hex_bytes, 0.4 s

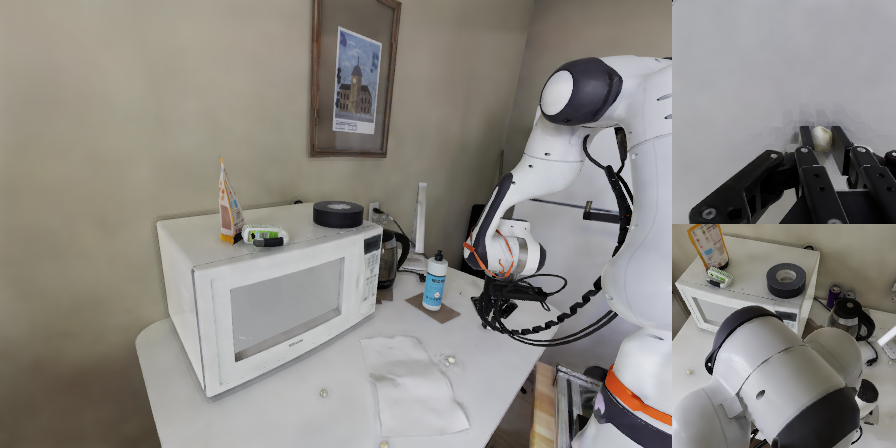R 507 529 755, 0 100 -1, -100 0 8, 22. Camera 544, 1 28 96, 100 -4 0

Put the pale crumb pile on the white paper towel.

80480470A800800800DC2
